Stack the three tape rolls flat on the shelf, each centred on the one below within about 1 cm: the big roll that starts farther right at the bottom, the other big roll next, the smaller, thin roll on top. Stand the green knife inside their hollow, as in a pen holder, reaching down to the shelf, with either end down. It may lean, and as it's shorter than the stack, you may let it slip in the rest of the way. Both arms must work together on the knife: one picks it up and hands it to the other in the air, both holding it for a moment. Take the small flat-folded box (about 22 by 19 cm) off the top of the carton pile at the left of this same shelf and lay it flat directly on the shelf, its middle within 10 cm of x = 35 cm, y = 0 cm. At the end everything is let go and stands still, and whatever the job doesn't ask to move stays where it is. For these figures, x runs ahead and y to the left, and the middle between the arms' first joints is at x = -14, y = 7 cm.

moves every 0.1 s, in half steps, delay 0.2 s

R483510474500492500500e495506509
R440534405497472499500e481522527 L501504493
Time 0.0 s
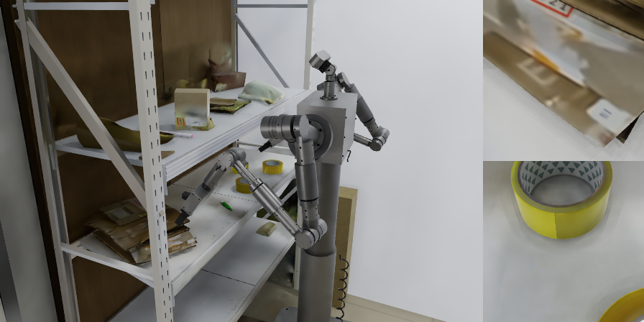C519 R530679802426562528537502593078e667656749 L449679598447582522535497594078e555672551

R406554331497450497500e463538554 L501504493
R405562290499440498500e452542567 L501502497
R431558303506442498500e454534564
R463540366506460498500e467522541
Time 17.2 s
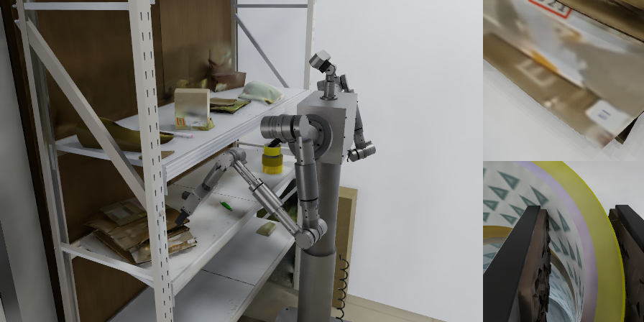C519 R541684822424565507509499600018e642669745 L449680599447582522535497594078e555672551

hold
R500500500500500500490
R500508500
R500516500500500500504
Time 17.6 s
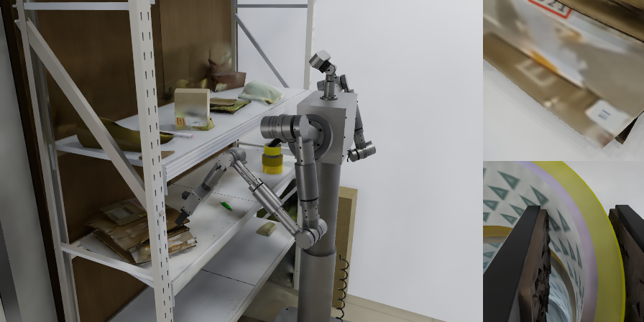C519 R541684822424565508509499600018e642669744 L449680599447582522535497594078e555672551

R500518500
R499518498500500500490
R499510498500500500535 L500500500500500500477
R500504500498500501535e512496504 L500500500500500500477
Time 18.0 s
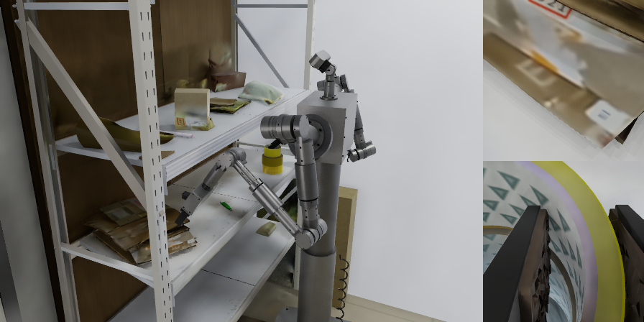C519 R541686822424565508509499600018e642669743 L449680599447582522535497594078e555672551

R500500500500500500521e511498506 L500500500500500500491
hold
hold
hold
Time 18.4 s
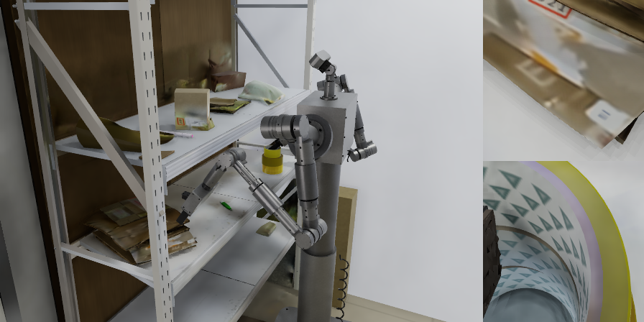C519 R541687822424564507509500600052e643668743 L449680599447582522535497594057e555672551

hold
R501488502
R503478501
R502474499
R500476500
R500478500
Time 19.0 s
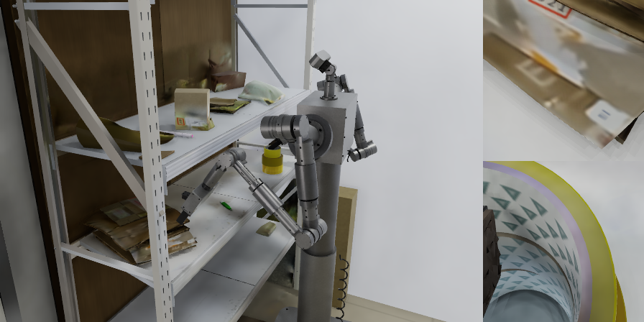C519 R541685822424565508509499600052e644668744 L449680599447582522535497594056e555672551

R500480500
R500486500
R503488501
R504488500
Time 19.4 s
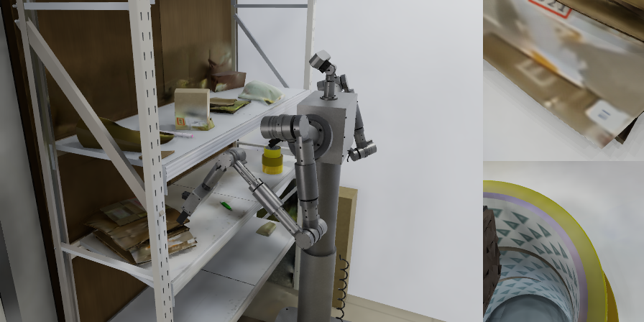C519 R541681822424565508509499600052e644669746 L449680599447582522535497594056e555672551

R504488500
R504488499
R504492499
R506486500 L500488500
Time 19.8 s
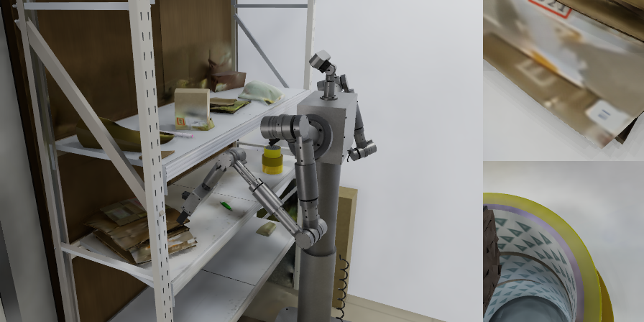C519 R542678822424564508509499600052e644669748 L449680599447582522535497594056e555672551

R509478501 L500478500
R509474501 L498476501
R506480500 L498482501
R504492499 L498492501
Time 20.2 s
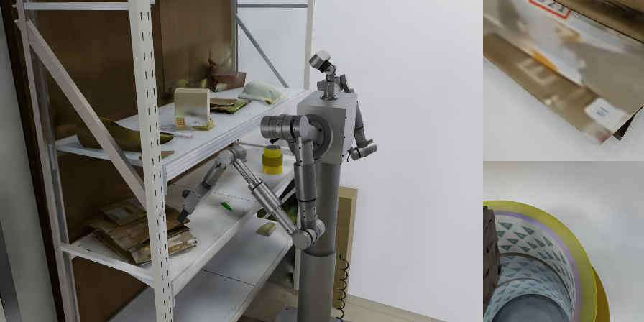C519 R543674822424564508509499600052e645669749 L449677598448582522535497594056e552672551

hold
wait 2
L497500510501502502500e499500498
L491504536502508506500e499498496
L485508571504514509500e494498491
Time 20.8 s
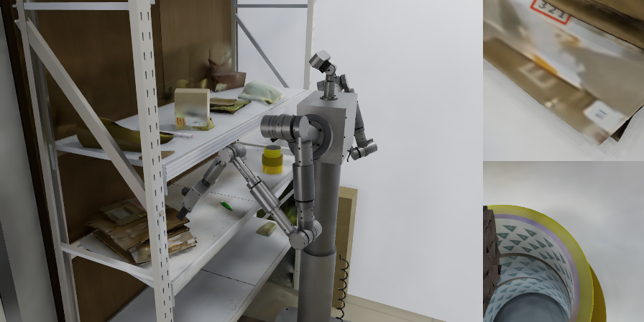C519 R544673822424565508509499600052e646668750 L449676599447582522535497593056e550673551

L485514603507522512500e491496489
L495520631509528516500e491494484
L511528655510532515500e491494482
L534534670514536514500e488494481
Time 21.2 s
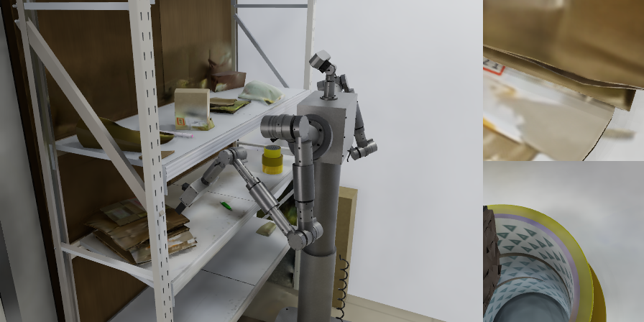C519 R544673822424565508509499600052e646668750 L446677616444576533547497588056e549672549

L557538673516540513500e492492480
L581544670518540512500e492492480
L602544657518538508500e494492481
L617544636517538506500e493492483
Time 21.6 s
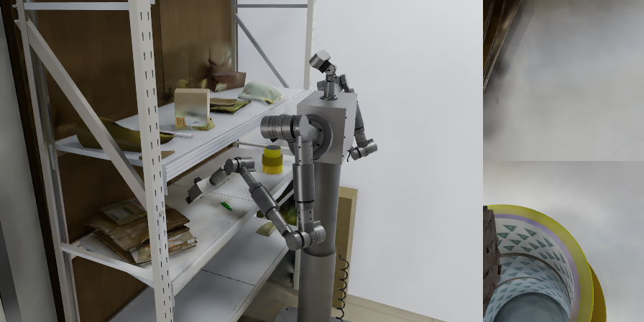C519 R544673822424565508509499600052e646668750 L455684652448565555569494572056e547671545

L619540614517534504500e496494484
L610536585513528501500e496494489
L589526559510520498500e497496493
L554516532506512498500e499498496
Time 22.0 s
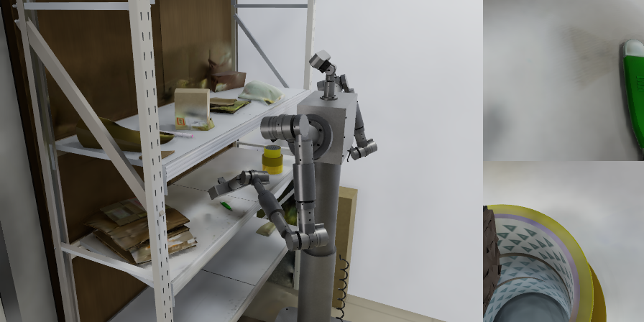C519 R544673822424565508509499600052e646668750 L479692679463555575586489550056e546669542

L520506511e499500498
hold
hold
hold
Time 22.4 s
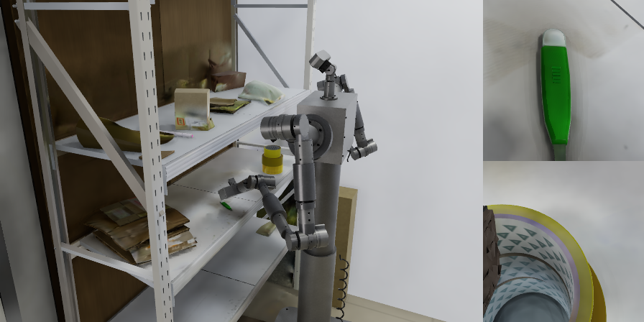C519 R544673822424565508509499600052e646668750 L488695685469552579589486544056e545669541

hold
R498500490496496501500 L499508507485500495479
R497502477494494502500 L497518514472500490479
R498502484 L495506515483500494492
R499502481496496501500 L495506515482500492500
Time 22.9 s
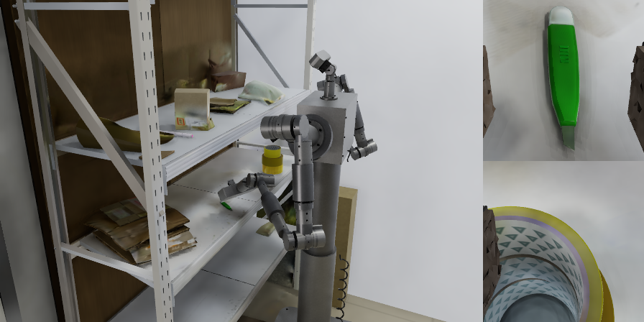C519 R544672820423564506508500600052e646668750 L488698685471560574589488545041e542670545

R498502475494494502500 L495518515471500488500
R498502484 L496504517483502494500
R498502484496496501500 L498504516483502494500
R498502475496494501500 L496518512471500488500
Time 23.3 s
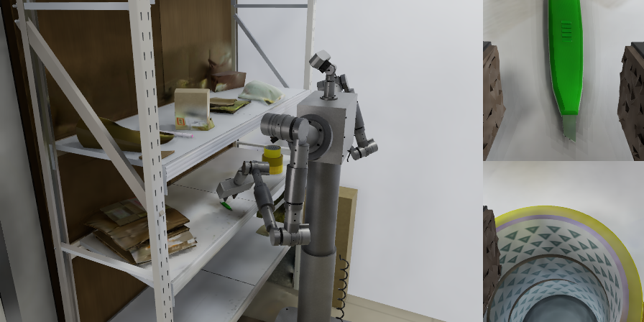C519 R543673816423563501504503600052e646668749 L487700688475573564588489546036e533674558

R499502481 L496506517482500492500
R499502481496496501500 L496506517483500494500
R497502475494494502500 L497518514472500490500
R498502484 L495504515483500494500
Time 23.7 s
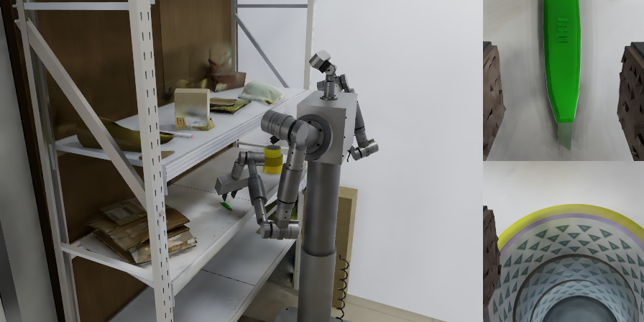C519 R543673812422563497501506600052e646668747 L487703690480584551587492548036e525675571

R500502483496496501500 L496504517482502492500
R498502475494494502500 L494518513471500488500
R499502481 L494506513482500492500
R497502482496496501500 L498506516482502492500e454478551
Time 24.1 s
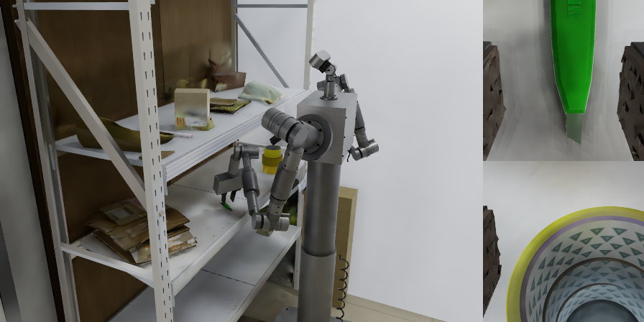C519 R543673808421561492497509600052e646667746 L486707692486593535587494549036e518674584

R497502475494494502500 L497518514470500490500e442468571
R498502484 L494506513481500495500
R500502483496496501500 L496506512483502494500
R499502477496494501500e513494495 L497520510475500491500
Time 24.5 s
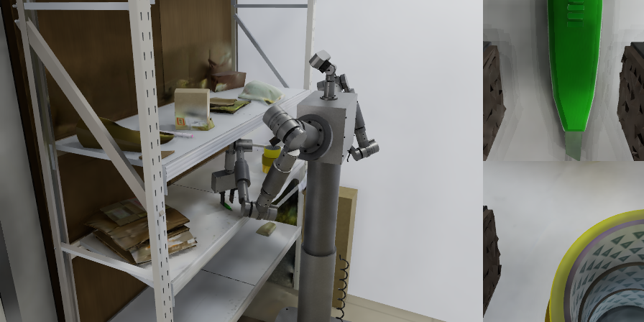C519 R542674804421560488494512599052e646667744 L485710694492598520587497550036e510669597

R499502481e514494498 L496510512483500494500
R500502483496496501500 L499512507490500496500e468478522
R497502477494496502500 L500524500489500494500e466478516
R497502482 L497518499490500497500
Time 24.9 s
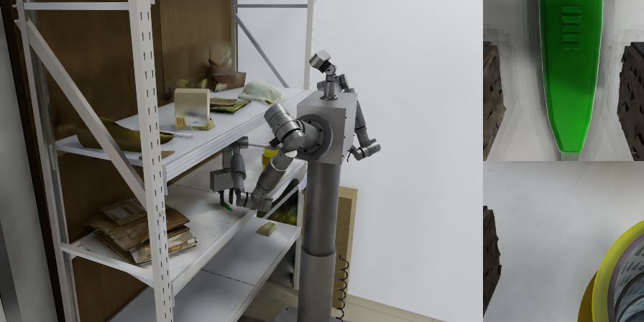C519 R542674799421559483490515598052e648666743 L485713696498600506587499550036e505664607

R499502492 L498510501
Re510498509 L501510502
Re511498511 L500508500500500500478
L500502500500500500478e488496496
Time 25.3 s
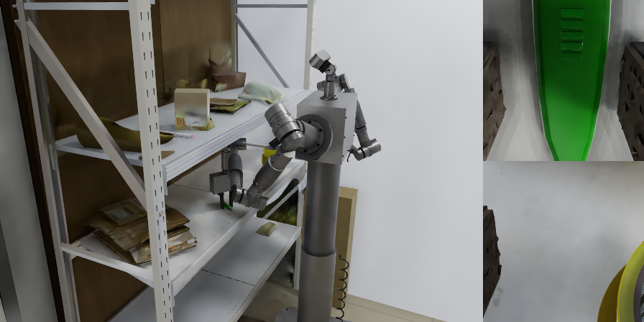C519 R541675797421558481489517598052e648666742 L485717696499600500586500550036e501662609

L500498500500500500492e488496496
L498498501500500500495
L500500500500500500495
L499500498500500500495
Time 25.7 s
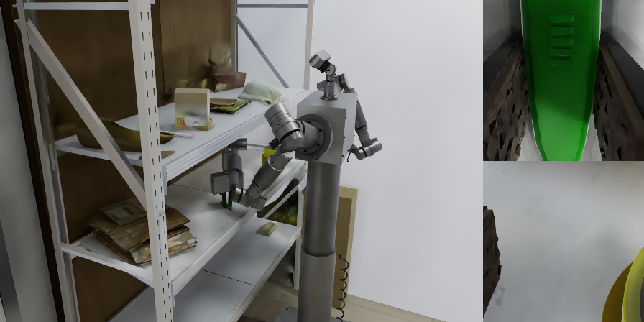C519 R541675796421558481489517598052e649665742 L485717697500600501587500550020e500662609

L498488501507500501505
L500476504513500506500
L501472502516500508500
L501474502516500508500
L499484498510500504500
